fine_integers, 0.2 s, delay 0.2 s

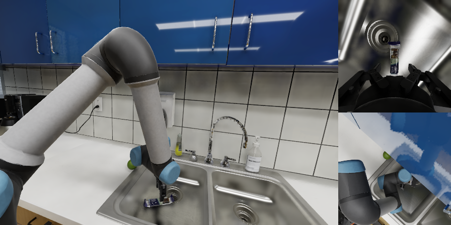R 492 -154 -66, -1 0 -100, -86 -51 0, 85. Camera -64 -323 455, 95 25 -16, 26 -96 6
49171,-15351,-6551,27297,-15526,-82,8499

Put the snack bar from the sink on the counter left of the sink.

49017,-15369,-10470,27212,-15692,-25,8500
